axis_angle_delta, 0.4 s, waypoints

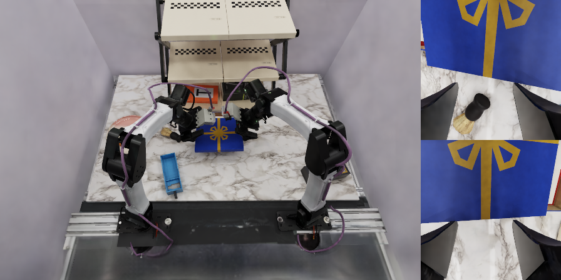R 349 -91 107, 6 48 -88, 100 2 8, 69. L 353 120 94, 13 -52 -84, -99 -8 -11, 70. Camera -179 54 929, 51 -1 -86, -1 -100 0

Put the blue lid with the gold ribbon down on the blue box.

right position: -0.3 0.1 -1.6; rotation: 0.49 0.73 0.48 2.1; gripper: 7.0
left position: -1.2 -0.9 -1.2; rotation: -0.70 0.56 -0.44 5.4; gripper: 7.0
